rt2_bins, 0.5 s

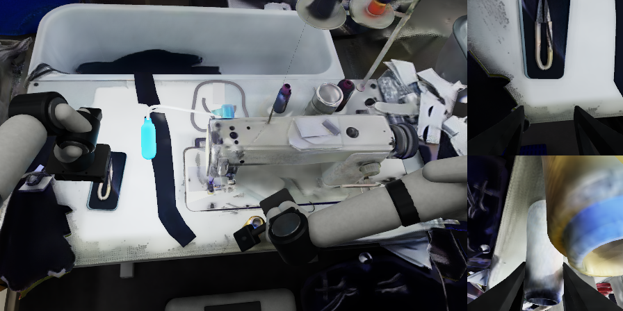R 303 -76 84, 16 -32 -93, 92 38 2, 31. L 403 338 142, -1 0 -100, -11 -99 0, 44. Camera 122 140 827, 42 -13 -90, -9 -99 10

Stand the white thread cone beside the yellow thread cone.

0 128 128 129 128 128 128 255 128 128 128 128 128 128 128
